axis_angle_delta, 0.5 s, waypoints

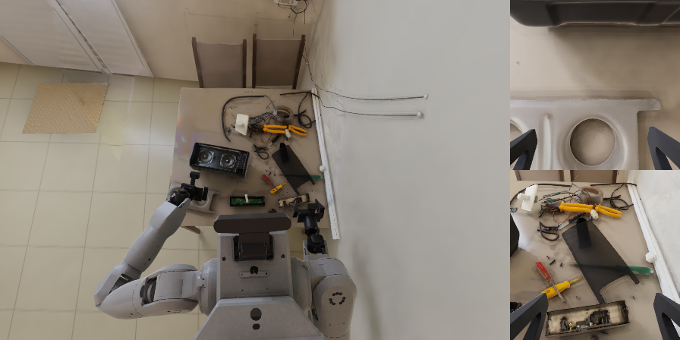R 317 -249 238, 92 1 -40, 1 -100 1, 89. L 422 276 107, 44 -16 -88, -24 -97 6, 89. Camera 72 9 1413, 33 -2 -95, -2 -100 1

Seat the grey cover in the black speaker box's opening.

right position: -1.0 0.1 0.3; rotation: 0.87 -0.38 -0.31 0.3
left position: -2.1 6.4 -3.0; rotation: 0.44 0.89 0.07 13.2; gripper: 8.9
